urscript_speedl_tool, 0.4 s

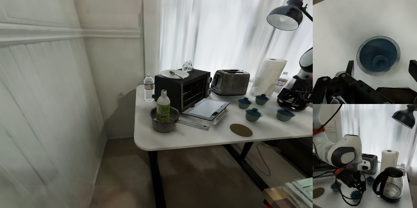R 735 345 603, 2 100 4, -97 1 24, 83. Camera 433, 1 48 88, 100 -1 0

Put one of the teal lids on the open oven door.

speedl(in_tool([0.000, -0.001, 0.001, 0.00, 0.00, 0.00]), a=5)
rq_move(2)
